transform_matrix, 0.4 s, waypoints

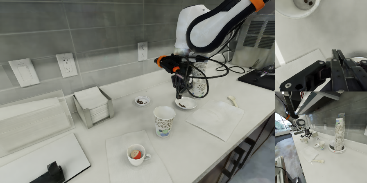R 509 69 130, 0 2 -100, 91 -40 -1, 5. Camera 231 544 447, 67 -56 -48, -66 -75 -3
matrix: 0.405 0.914 -0.003 0.509 0.914 -0.405 0.022 0.069 0.019 -0.012 -1.000 0.130; gripper: 0.005

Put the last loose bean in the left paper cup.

matrix: 0.339 0.941 -0.004 0.491 0.941 -0.339 0.001 0.177 0.000 -0.005 -1.000 0.154; gripper: 0.000
